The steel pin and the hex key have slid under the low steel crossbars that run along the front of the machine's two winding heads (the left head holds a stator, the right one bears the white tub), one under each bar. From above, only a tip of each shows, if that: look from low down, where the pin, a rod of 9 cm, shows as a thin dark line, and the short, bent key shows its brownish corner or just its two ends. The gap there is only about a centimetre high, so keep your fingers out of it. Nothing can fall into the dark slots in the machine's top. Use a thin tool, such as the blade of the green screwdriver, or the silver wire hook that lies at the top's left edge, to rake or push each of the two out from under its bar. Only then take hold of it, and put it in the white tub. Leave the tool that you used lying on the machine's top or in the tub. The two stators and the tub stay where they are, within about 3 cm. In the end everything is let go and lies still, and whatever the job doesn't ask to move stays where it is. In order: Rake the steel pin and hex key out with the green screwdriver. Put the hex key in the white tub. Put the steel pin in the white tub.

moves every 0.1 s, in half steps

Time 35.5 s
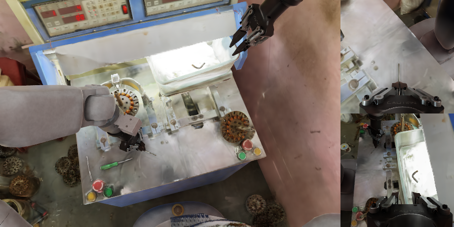C567 R545633349459591493482500598028e608557273 L478702299531594486459500409003e418561267

R572488466499500506500 L504498497
R545492475e520494468 L504496498
R516496486e502488484 L504496498
R505498495 L504498498
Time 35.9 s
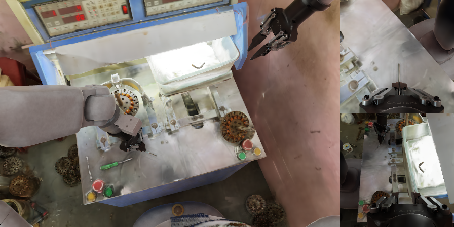C567 R554631346457590493482499598028e614557267 L479702299531594486459500409003e418561267

R498500496
R498500496 Le490504497
R498498496 Le490504497
hold
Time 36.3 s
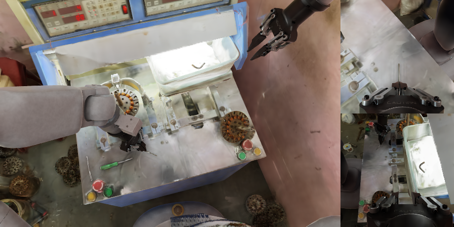C567 R554631345457590492482500598028e614557267 L479702299532594486459500409003e417561267

hold
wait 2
L505480505500492500498
L511460509500486498498
L524424519500478496498
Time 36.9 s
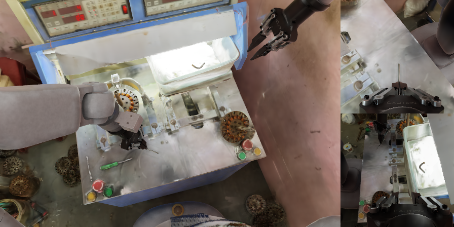C567 R554631345457590492482500598028e614557267 L480698299532594487464500407003e417559264

L531400524500468496498
L537384531502466496498
L535384526500466496498e478474435
L537384529500464496498e477480439
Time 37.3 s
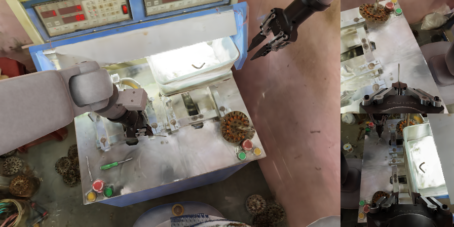C567 R554631345457590492482500598028e614557267 L488673305537593496493499400003e415550250

L539382529501464494498
L535384530503466494498
L533388530504466497498
L531402540504470498498
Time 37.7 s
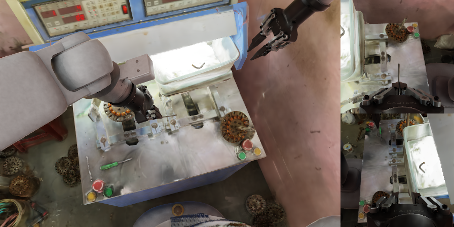C567 R554631345457590492482500598028e614557267 L496650310540592507519499402003e417544240

L530412552502474498498
L526434574502480498498e574462505
L525448592504486500498e590464525
L514472604502490504498
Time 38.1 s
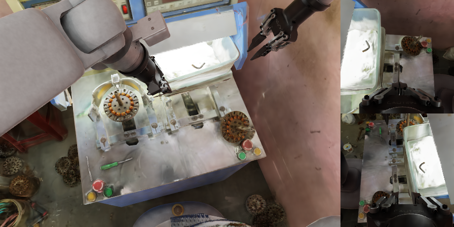C567 R554631345457590492482500598028e614557267 L502638325539592512531499405003e430539242

L513484610502496504498
L512492604
L515490596502498502498
L511504580e544520558
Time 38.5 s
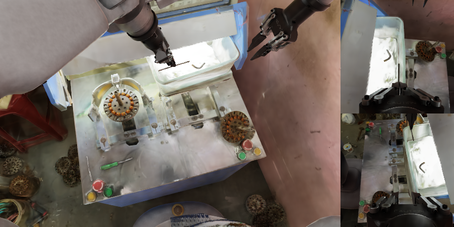C567 R554631345457590492482500598028e614557267 L505637344536592512531500405003e439542257

L510516570
L503538545500498502498
L499554526
L499568512
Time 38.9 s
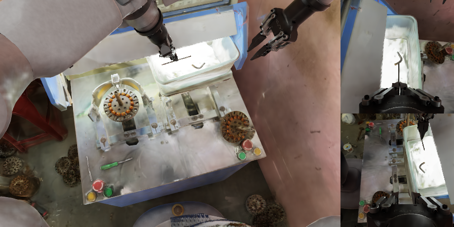C567 R554631345457590492482500598028e614557267 L506646352535593512532500405003e443546265

L498580504e476532531
L497566496e475530527
L500542496
L502514500
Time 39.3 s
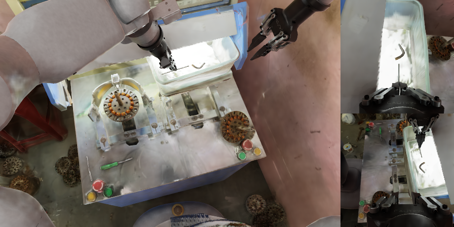C567 R554631345457590492482500598028e614557267 L505657352535593512532500405003e440551270

L500504500
hold
L500498504
L500498504
L500498502
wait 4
L500498500500500500514
L500498500500500500511
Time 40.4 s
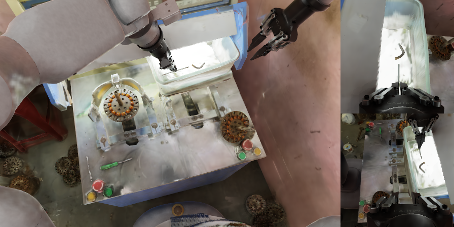C567 R554631345457590492482500598028e614557267 L505658352535593512532500405008e440551270

L500500500500500500509
hold
hold
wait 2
L498480500
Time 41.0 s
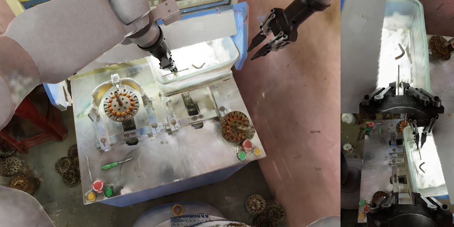C567 R554631345457590492482500598028e614557267 L505658351535593512532500405013e440551269

L496460500
L494430503
L492416501
L491416493
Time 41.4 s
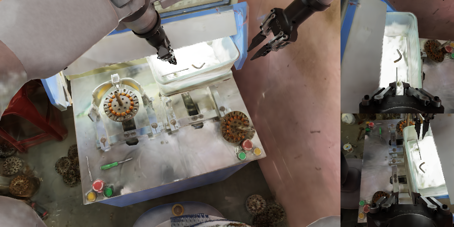C567 R554631345457590492482500598028e614557267 L504646351535593511532499405013e440547265

L490428485
L488448462502500496500
L486464446503500494500
L482480429501500494500
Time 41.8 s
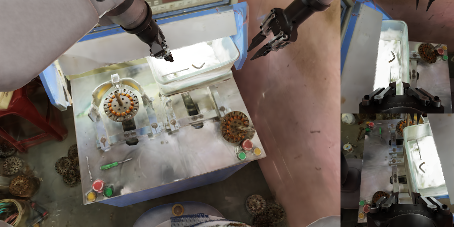C567 R554631345457590492482500598028e614557267 L502632342538591514533501405013e435541253

L483490421501502494500
L487496438e485478440
L489500456500500498500e505478454
L493504477
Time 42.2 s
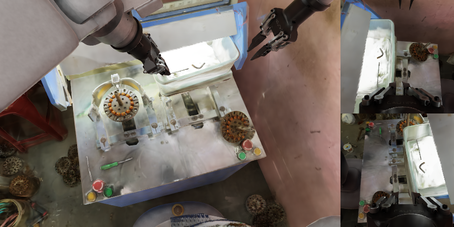C567 R554631345457590492482500598028e614557267 L500630332541590514532501405013e431538243

L495506491
L496504500
L496502502
L498502502
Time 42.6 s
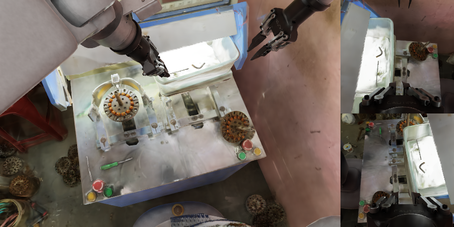C567 R554631345457590492482500598028e614557267 L499631331541590514532501405013e431537242

hold
hold
hold
hold
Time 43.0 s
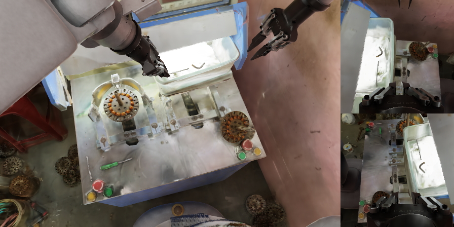C567 R554631345457590492482500598028e614557267 L499631331541590514532501405013e431538242

hold
hold
hold
hold
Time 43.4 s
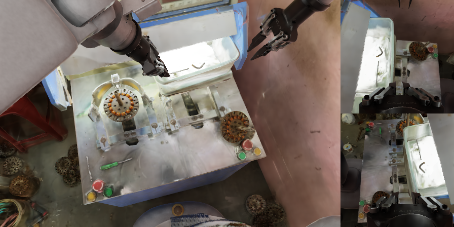C567 R554631345457590492482500598028e614557267 L499631331541590514532501405013e431537242

hold
hold
hold
hold
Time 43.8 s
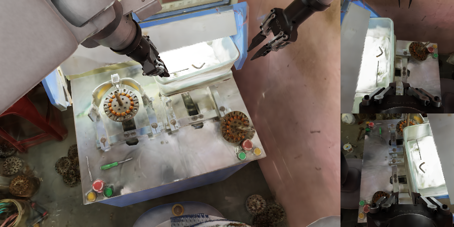C567 R554631345457590492482500598028e614557267 L499631331541590514532501405013e431537242

done
